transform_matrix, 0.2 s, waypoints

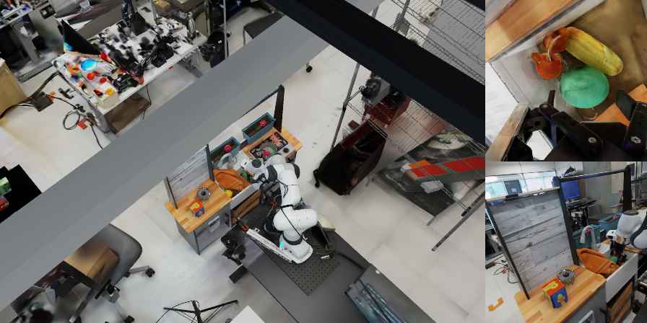R 649 -195 117, 32 -4 -95, -83 46 -30, 82. Camera -612 942 3153, 39 -34 -86, -64 -76 1
matrix: -0.451 -0.834 0.317 0.649 -0.885 0.463 -0.041 -0.195 -0.112 -0.299 -0.948 0.117; gripper: 0.082

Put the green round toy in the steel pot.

matrix: -0.458 -0.835 0.304 0.654 -0.883 0.467 -0.048 -0.199 -0.102 -0.291 -0.951 0.104; gripper: 0.083
